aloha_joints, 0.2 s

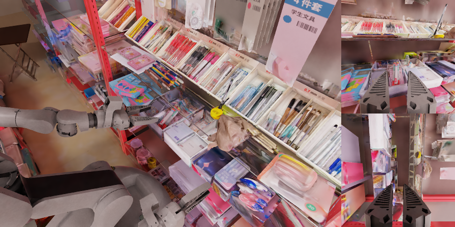R joints -109 -12 6 -89 -77 5 -38, 425 -344 125, 100 -3 0, 0 0 100, 37. L joints 96 20 30 -112 -10 6 24, 487 49 136, 93 -19 -30, -20 -98 1, 71. Camera 110 -563 840, 44 56 -70, 78 -63 -1
[1.682, 0.353, 0.522, -1.961, -0.175, 0.103, 0.411, 0.59, -1.896, -0.215, 0.102, -1.550, -1.340, 0.081, -0.671, 0.31]

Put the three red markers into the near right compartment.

[1.758, 0.403, 0.489, -2.185, -0.211, 0.295, 0.426, 0.67, -1.896, -0.215, 0.102, -1.550, -1.340, 0.080, -0.671, 0.31]
